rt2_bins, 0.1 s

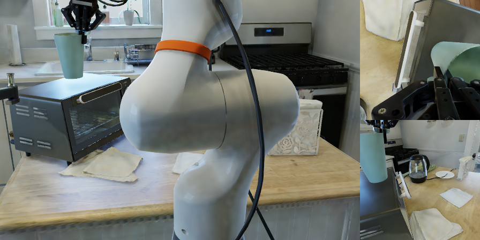R 563 386 360, 2 12 -99, 8 99 12, 3. Camera -501 -3 468, 95 9 -31, 10 -100 0

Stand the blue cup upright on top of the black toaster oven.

0 128 132 125 128 128 128 255
